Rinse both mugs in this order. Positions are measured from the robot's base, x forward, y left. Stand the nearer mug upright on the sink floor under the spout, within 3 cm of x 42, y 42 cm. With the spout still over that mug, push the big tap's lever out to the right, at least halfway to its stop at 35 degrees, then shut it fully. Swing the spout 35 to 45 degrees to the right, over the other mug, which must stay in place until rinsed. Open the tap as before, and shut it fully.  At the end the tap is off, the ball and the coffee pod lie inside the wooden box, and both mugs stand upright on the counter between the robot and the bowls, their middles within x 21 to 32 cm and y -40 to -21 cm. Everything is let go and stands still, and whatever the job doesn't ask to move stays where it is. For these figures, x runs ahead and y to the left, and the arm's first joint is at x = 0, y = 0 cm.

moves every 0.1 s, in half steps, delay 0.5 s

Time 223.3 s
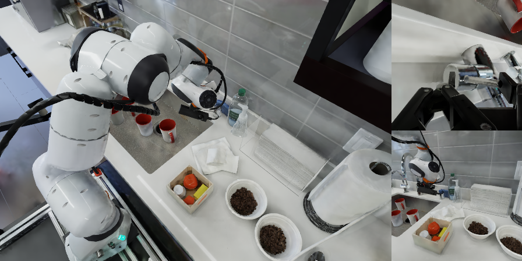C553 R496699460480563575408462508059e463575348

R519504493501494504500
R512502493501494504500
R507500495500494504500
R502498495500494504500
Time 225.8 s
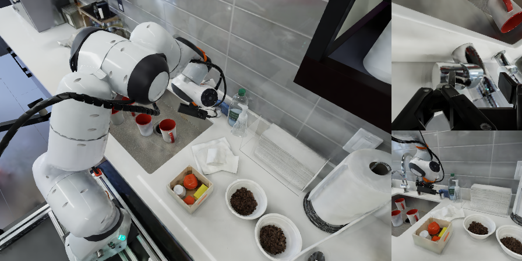C553 R492697462475561575409459503059e463575348

R456486502
R460488501
R464490501
R466490500
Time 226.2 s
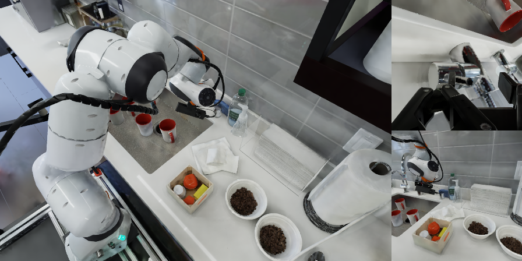C553 R491696462476561575409459504059e462574348

R468490500
R470492499
R478496498
R488500496
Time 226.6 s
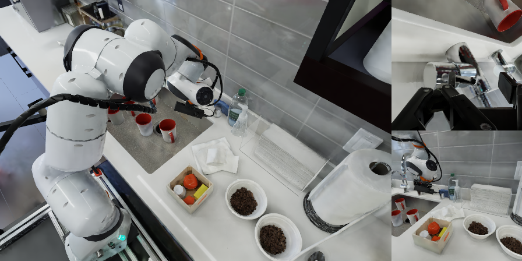C553 R489695462476562575409459504059e461573348

R489500498
R489500498
R490500497
R490500497
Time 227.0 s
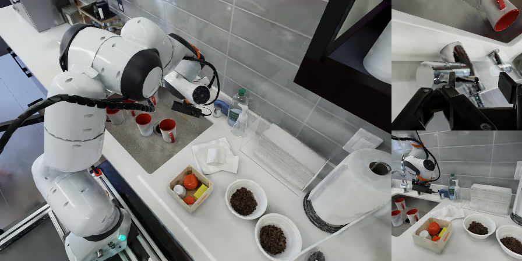C553 R486694463477562575409460505059e459572347

R491500499
R491500499
R492500501
R494500500
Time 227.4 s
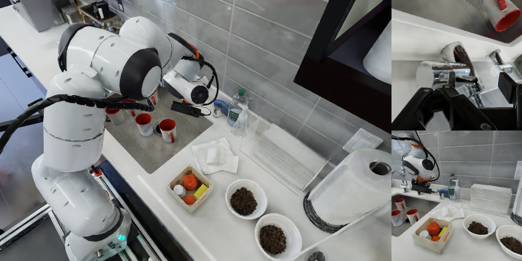C553 R486694463478562575408461505059e459572347

R494500502
R494500502
R494500502
R494500502
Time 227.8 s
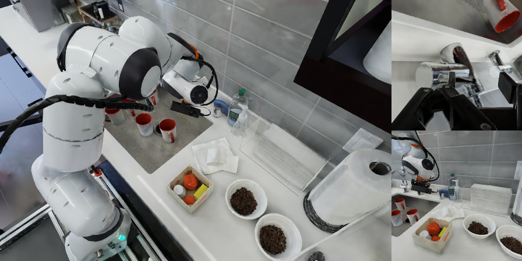C553 R486694462478562575408461505059e458571347

R494500502
R494500502
R494500502
R503476473
R511454446
R520442424494498500500
R533434408489500498500
R547434400483500496500
R550450397472502494500
R549466395460502490500
R545482401451502489500
R546492407447504484500
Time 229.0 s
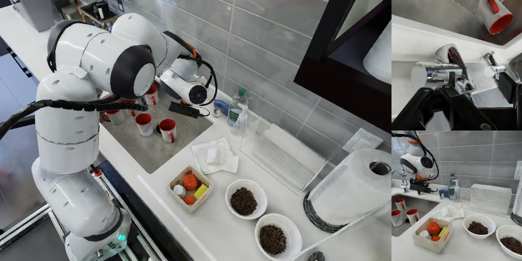C553 R484690457477563574408461504059e456568343

R544504414445506480500
R542514419446508478500
R529538431455510477500
R519558443463510478500
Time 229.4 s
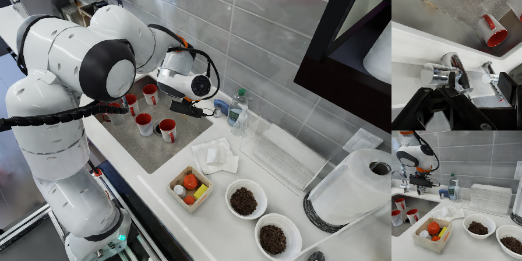C553 R486684444477574564406465506059e449561335

R515568456472510479500
R509578473482508481500
R507584491492508484500
R505592502499508486500
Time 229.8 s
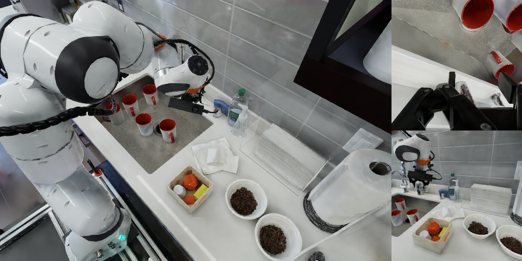C553 R487685432482590541404475512059e444558331

R514574508502508489500
R510576515505508490500
R508576521509508490500
R505582524509506490500
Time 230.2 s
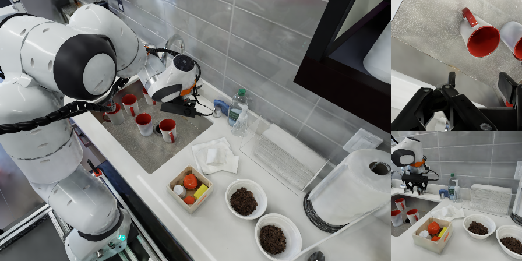C553 R482694425490595528402485515059e443558332

R510572520508506493500
R519568521508506493487
R528560523508506493487
R532554526509506495491
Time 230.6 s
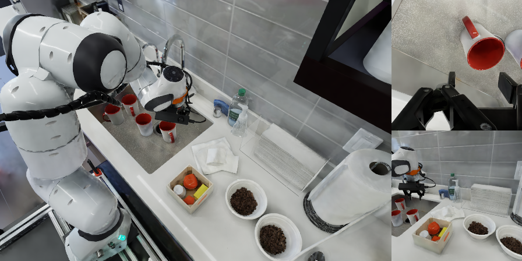C553 R477707425495596528402490516059e446562339

R532550528507506495500
R536544531507508497500
R536538531507508497500
R538532530507508497500
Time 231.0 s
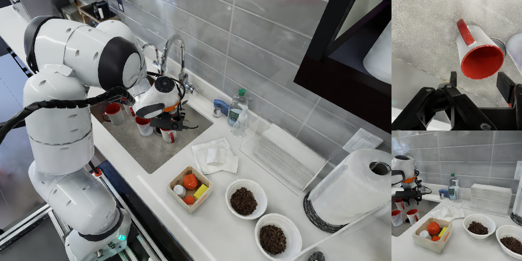C553 R472715426497595530401492515051e450566344

R538530530507506497500
R537530529507506497500
R537530529507506497500
R539526528506508498500
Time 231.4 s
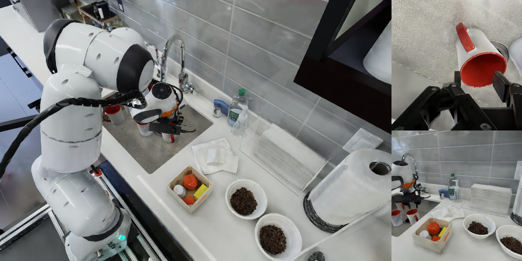C553 R471721426499595532401494515047e455570348

R540520525506506498500
R542514526506506498500
R542510525505506496500
R542510525505506496500
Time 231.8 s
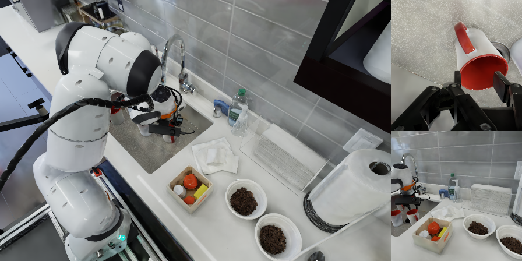C553 R470724427500594533401494515047e458573350

R541510523505506496500
R537512518504506499500
R528512511
R517508504
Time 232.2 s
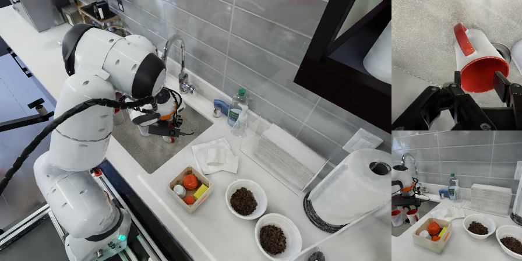C553 R470725427500594533401494515047e460575351

R505504502
hold
R496496500
R496494500
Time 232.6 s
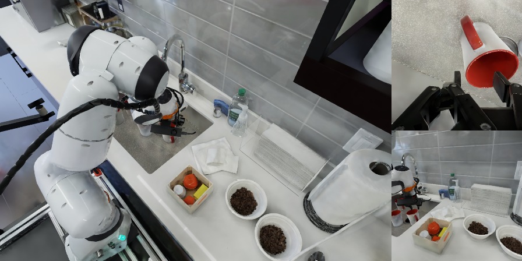C553 R473726430502594535402495518047e462577351

R495494498
R497494497
R497494497
R499494496
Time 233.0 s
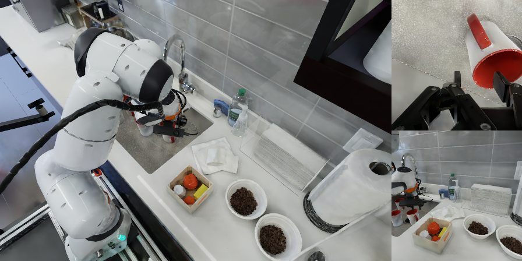C553 R475727430502594535402495518047e464579352

R499494496
R499494496
R500496496
R500498494
R499500492
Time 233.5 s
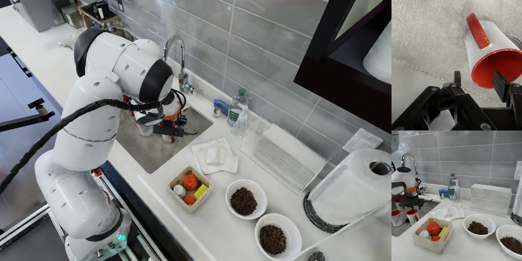C553 R475727431502594535402495518047e464579352

R498500494
R499500496
hold
hold
hold
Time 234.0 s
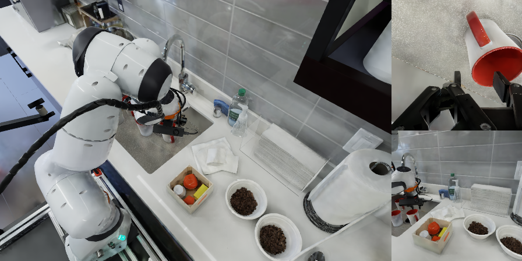C553 R475727431502593535402495518047e463578352

R498526511
R497552525
R496574534
R500592543
R506586543
R509574539
R511556534
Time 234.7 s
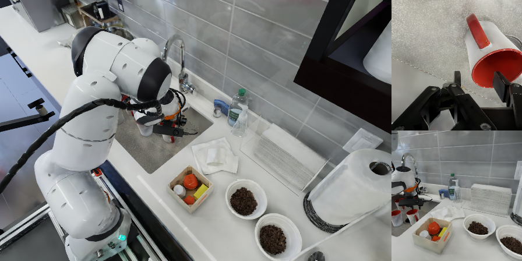C553 R475727430502594535402496518047e463579352

R512542530
R510530526
R509524522
R508520521
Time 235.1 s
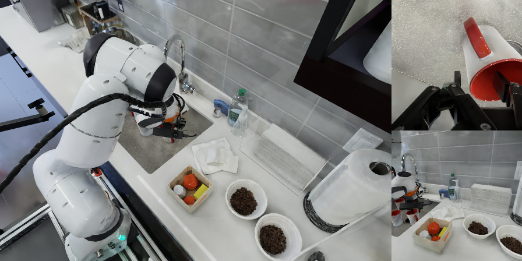C553 R473737433501594534402495517047e465585357

R509520518
R508518516503500497460
R508518514503502497460
R508518514502502499460
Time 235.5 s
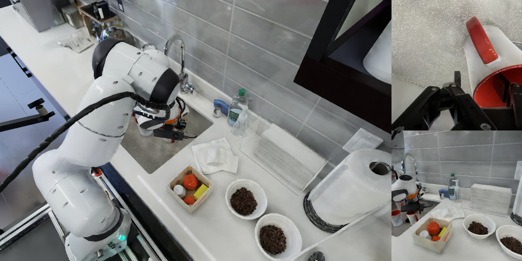C553 R474740434501594534402495517047e467589359

R506518515502502499468
R505516513502502499478
R505512509502500499488
R502510506500500500493
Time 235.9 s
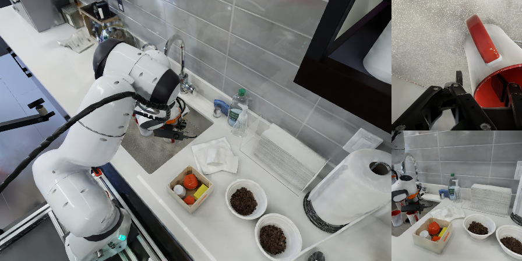C553 R474740435501594534402495517033e467590360

R502510506500500500493
R501510504500500500493
R501510504
R501510502
